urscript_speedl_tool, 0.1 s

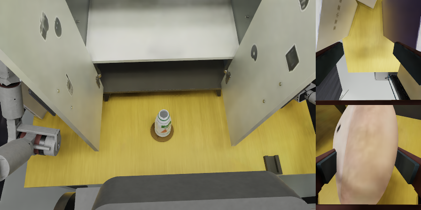R 478 977 540, -38 55 75, 89 -1 45, 67. L -385 790 405, 1 100 -1, 100 -1 4, 78. Camera 1076, 0 93 38, 100 0 0

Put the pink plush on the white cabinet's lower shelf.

speedl(in_tool([0.080, -0.028, -0.109, -0.53, 0.14, 0.43]), a=5) # right
rq_move(161) # right
speedl(in_tool([0.000, 0.000, 0.000, 0.00, 0.00, 0.00]), a=5) # left
rq_move(0) # left
